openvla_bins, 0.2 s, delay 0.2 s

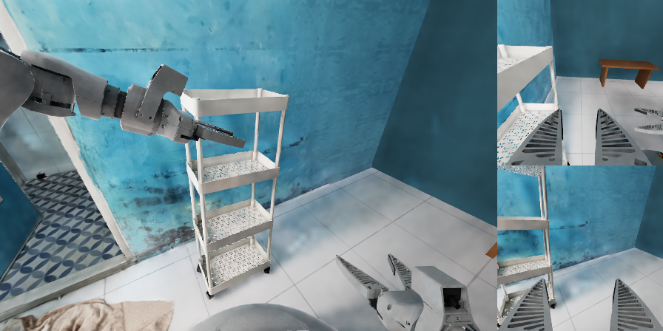R 283 231 488, -2 -16 99, 100 -1 2, 118. L -39 -68 504, 80 18 57, 47 39 -79, 61. Base. Camera 989, -2 -85 -52

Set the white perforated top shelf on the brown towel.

128 128 128 128 128 128 251 131 97 133 120 122 143 127 128 128 128
